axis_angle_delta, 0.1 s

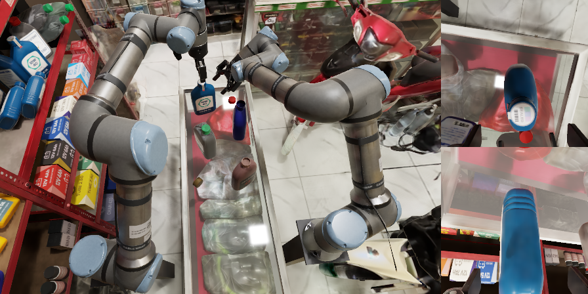R 676 -54 138, -25 73 -64, -95 -32 0, 88. L 655 15 247, 0 1 -100, 99 16 0, 87. Camera -113 -11 1025, 47 -3 -88, -9 -100 -2

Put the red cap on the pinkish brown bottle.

right position: 0.1 -0.1 0.3; rotation: 0.57 -0.69 -0.44 0.3
left position: 0.0 0.0 0.2; rotation: -0.13 -0.98 0.12 0.3; gripper: 8.8
